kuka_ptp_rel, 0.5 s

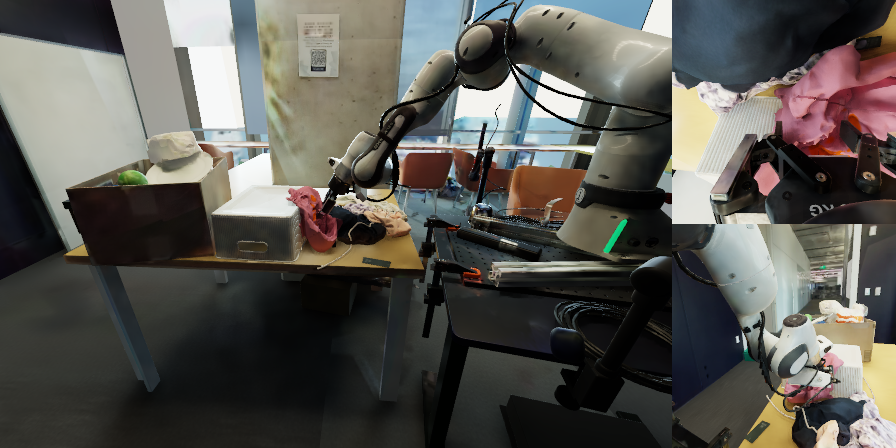R joints -31 63 15 -91 -11 184 -29, 750 -199 107, 53 0 -85, -19 98 -11, 74. Camera 423 711 482, 26 -88 -40, -96 -28 0

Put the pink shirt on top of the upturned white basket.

PTP_REL {A1 0.23, A2 -0.49, A3 -0.11, A4 -0.82, A5 -0.07, A6 0.42, A7 0.06}
GRIP(6.3)
